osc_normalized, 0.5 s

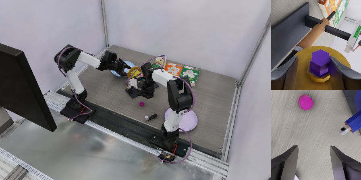R 209 -72 122, 14 39 -91, 84 44 31, 46. L 356 129 132, 74 -43 -52, 45 -25 86, 40. Camera -623 -412 1006, 65 33 -69, 45 -89 0

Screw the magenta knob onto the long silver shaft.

[-0.036, 0.095, -0.161, -0.422, -0.090, 0.311, -0.02, 0.002, -0.001, -0.001, 0.000, 0.000, 0.000, 0.09]
